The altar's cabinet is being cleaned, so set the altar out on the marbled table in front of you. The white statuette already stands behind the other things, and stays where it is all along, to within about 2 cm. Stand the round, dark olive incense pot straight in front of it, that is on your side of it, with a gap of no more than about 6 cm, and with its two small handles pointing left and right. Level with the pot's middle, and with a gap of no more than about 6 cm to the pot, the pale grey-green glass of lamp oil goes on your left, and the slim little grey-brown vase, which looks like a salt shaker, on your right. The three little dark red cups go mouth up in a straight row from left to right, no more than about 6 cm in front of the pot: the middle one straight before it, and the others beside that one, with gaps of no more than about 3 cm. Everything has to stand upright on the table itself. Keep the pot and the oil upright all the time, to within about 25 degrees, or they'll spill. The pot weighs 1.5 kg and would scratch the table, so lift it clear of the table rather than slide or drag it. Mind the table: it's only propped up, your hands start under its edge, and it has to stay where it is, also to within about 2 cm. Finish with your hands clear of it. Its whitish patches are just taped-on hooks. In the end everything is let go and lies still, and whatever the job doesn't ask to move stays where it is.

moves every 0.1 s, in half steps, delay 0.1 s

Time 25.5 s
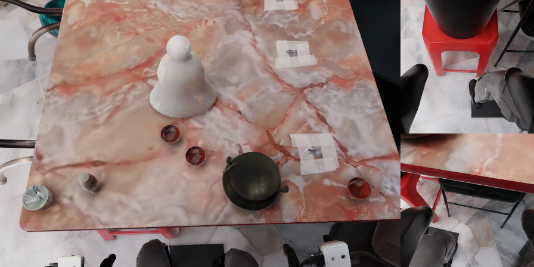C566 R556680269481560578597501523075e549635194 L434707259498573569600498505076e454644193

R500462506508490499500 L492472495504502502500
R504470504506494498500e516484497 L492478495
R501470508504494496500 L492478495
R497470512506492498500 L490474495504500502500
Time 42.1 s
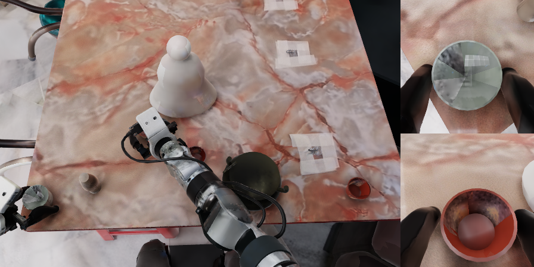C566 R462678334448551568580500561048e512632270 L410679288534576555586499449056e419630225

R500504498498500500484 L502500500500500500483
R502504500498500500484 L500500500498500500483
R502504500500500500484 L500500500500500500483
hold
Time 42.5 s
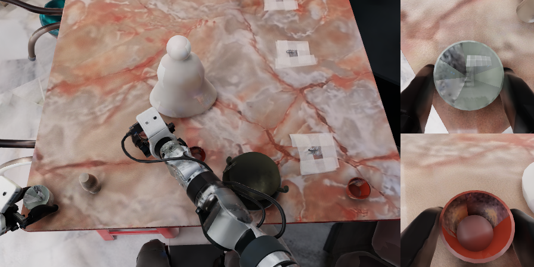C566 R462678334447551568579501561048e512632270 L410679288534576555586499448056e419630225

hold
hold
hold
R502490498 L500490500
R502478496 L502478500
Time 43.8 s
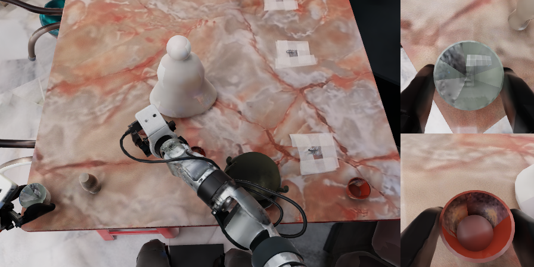C566 R463673333449553567579499561048e520637271 L410674288533577554586499448056e418627224

R494488502 L500492506
R494488502 L500494504
R496490502 L500496504
R498494502 L500496502
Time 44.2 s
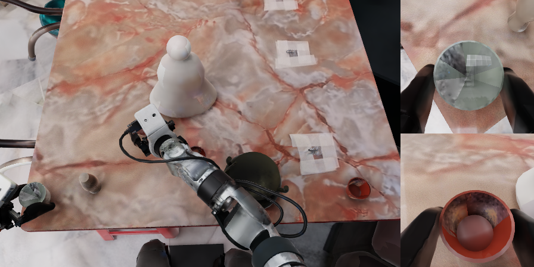C566 R463672333448552568579500561048e520637271 L410673288534577554586499448056e418627224

R498496502
hold
hold
hold
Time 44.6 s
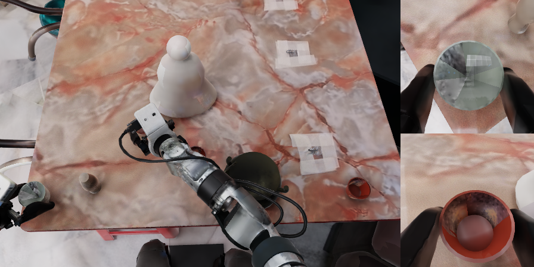C566 R462672333448551568579500561048e520637271 L410673288534577555586499449056e418626224

hold
R501496492500498498490 L505494508
R501492484500496500490 L511488517
R499490478500492500490 L515486523
R497492478498492500490 L515490519
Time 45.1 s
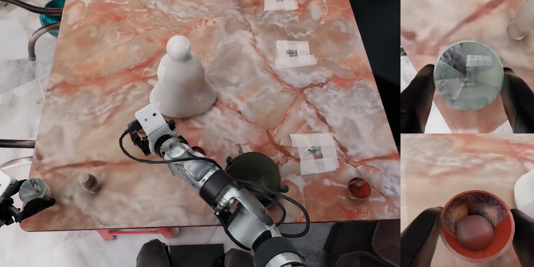C566 R463670332447551567578500562048e522638271 L412671291534576555585500448056e417626225

R499496478498492500490 L515490519
R500498476498494500490 L515490521
R502500474500492500490 L515490523
R500498474500492500490 L515492523
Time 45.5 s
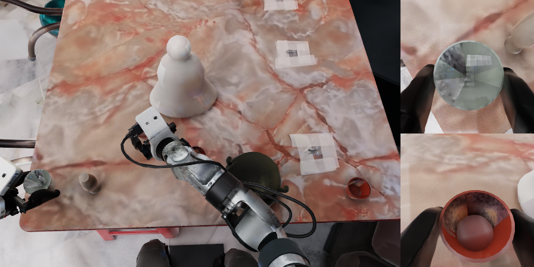C566 R463669328444551565576500565048e525640270 L414668295534576555585500448056e417625228

R500498474500492500490 L515492523
R500498476498494500490 L515492523
R502500474498494500490 L517494521
R504502474498494498490 L517494521
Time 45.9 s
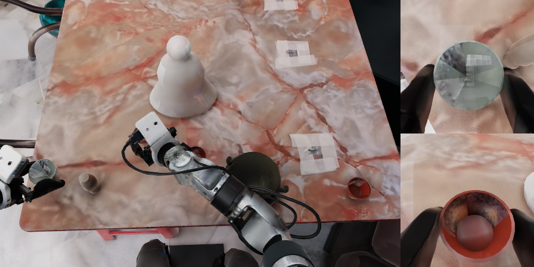C566 R464669325442551563574500567048e528642269 L417666300534576555585499448056e417625232

R504502472500492500490 L519494523
R502502470500492500490 L519494523
R502502470498492500490 L519496523
R502502470498492500490 L517496523
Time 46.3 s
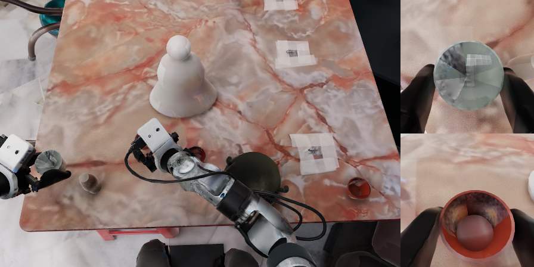C566 R464669320439551561571500571048e531643268 L421664304535576555585499448056e417625235

R504502474 L513498521498498500490
R504504472500494500490 L515502519
R502504470500494500490 L519504519
R504504468498492500490 L523502520
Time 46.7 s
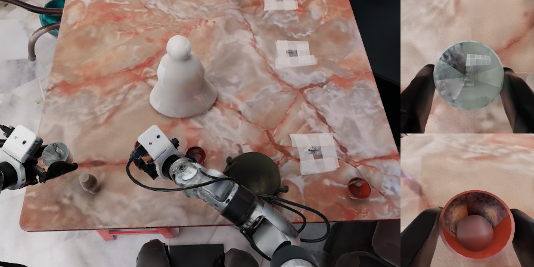C566 R465669316438551559568499573048e534645267 L424663308535576555586497448056e418625239

R504504468498492500490 L525500522
R504504466498492500490 L525500522
R504504466498494500490 L524502524
R504504472498494500490 L521502519
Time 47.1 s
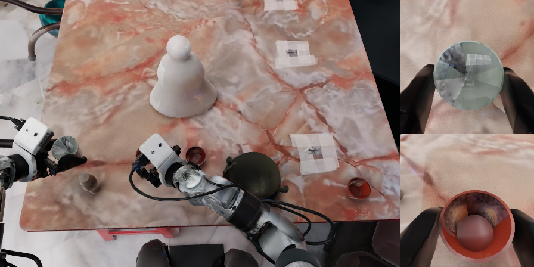C566 R466669311435551556565500576048e536646265 L429662312536576555586497448056e419627242

R504504474 L521504515
R504506474498494500490 L525508514
R504506470498494500490 L531508516
R506506472500494500490 L531506516
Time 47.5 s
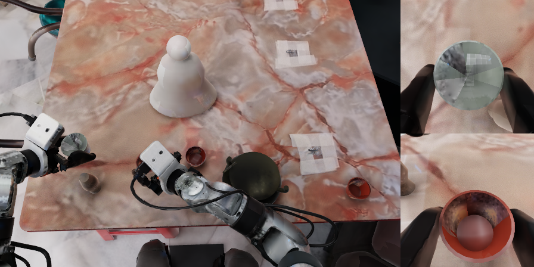C566 R467669307434552554563499578048e538647263 L433664314536576554586496449056e421628245

R506506470498494500490 L529506516
R506504472498494500490 L531506516
R504504474 L527504516500502504490
R504506476498496500490 L527506514
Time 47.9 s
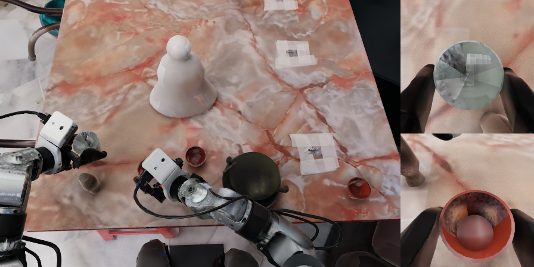C566 R467669303432551552560499580048e540648262 L438665316536577553586496448056e422630247

R504508476 L527508514
R506508476498496500490 L531512512
R506508476 L531508514
R505508478500496500490 L531508514
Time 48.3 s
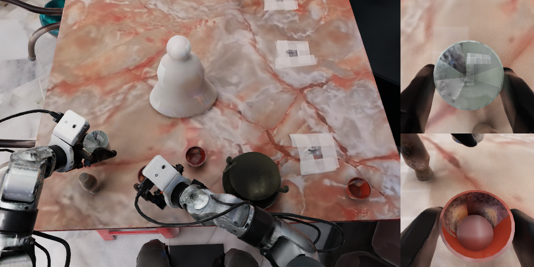C566 R468670300431551551559499581048e542649260 L443668317535577553586496449056e424632249

R506508476500494500490 L533506514504504504490
R505506482 L527506514504504504490
R503506482 L527506512
R503508482 L529508512
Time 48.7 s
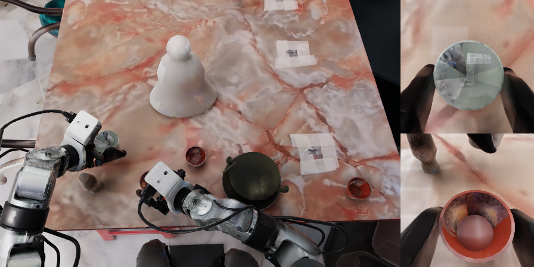C566 R468671297429552549556499583048e544649259 L448670318535577552585496448056e426635251

R503510484498498500490 L531508512
R503510486 L527510512
R505510486 L525506512
R505508486498498502490 L525504512
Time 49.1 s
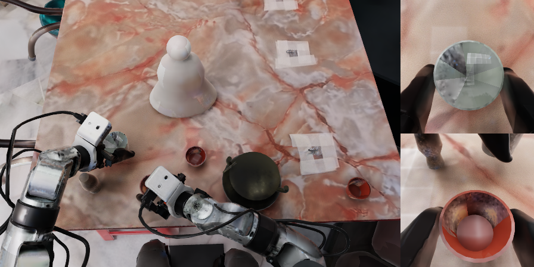C566 R469672295429552548556499583048e544650258 L452673319535578552585496448056e428637252

R503506488 L521502509
R503508490 L517502509
R503510490 L517504509
R503510490 L518506507502502502490
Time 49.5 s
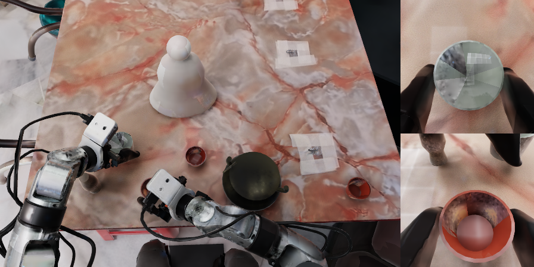C566 R469673294428552547555500584048e545650257 L454674319535578552585497448056e430638253

R503510492500498498490 L518508507
R503512492 L514508505
R503512492 L514508505
R504510494 L514506507
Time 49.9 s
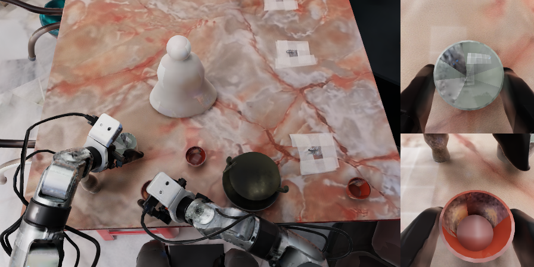C566 R469674293428551546554499584048e545650257 L456676319535578552586496448056e431639253

R504512494 L516504507
R504512494 L514504507
R504512496 L512504507
R504514496 L508506505
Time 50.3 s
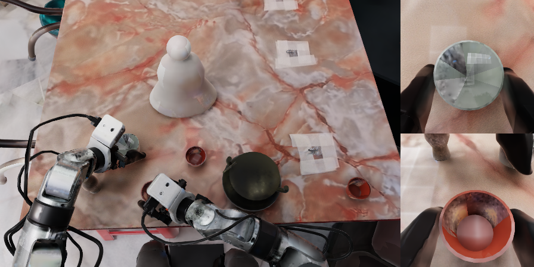C566 R469674292428551546553499584048e546650256 L457677319535578552586496448056e432640253

R504514496 L508508505
R504514496 L510508505
R504514496 L510508507
R504514496 L508506507
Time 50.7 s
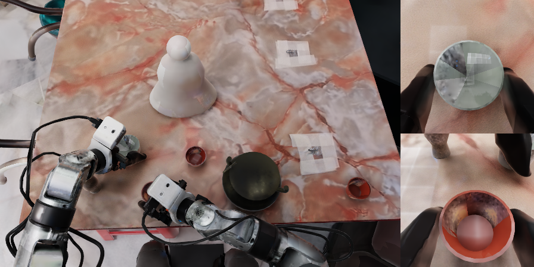C566 R469675292428551546554499584048e546650256 L457679319535578552586496449056e432641253

R504514496 L508506507
R504512496 L510504505
R502510496 L510504503
R502510496 L510504503
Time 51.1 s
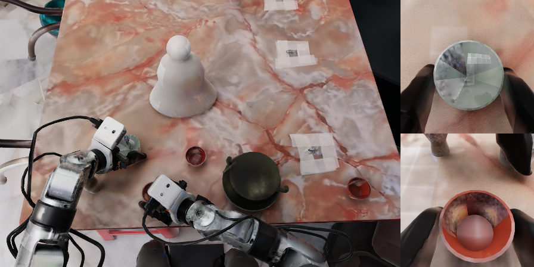C566 R469676293428551547554499584048e546651256 L457679320535577553586497449056e432641253

R502508494 L510504501
R502506494 L510504501
R500504496 L508504501
L506504498
